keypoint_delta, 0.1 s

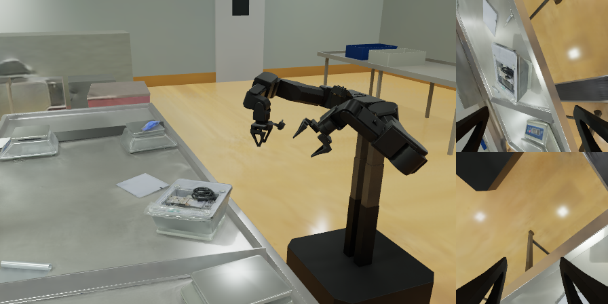R 150 614 1813, 1 100 0, -44 0 -90, 60. L 292 535 1543, -70 71 12, 70 71 -12, 99. Base. Camera 843, 0 34 94, 100 0 0

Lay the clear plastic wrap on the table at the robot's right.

R500500500502500504498500496 L500500500500500500500500501 B509504502
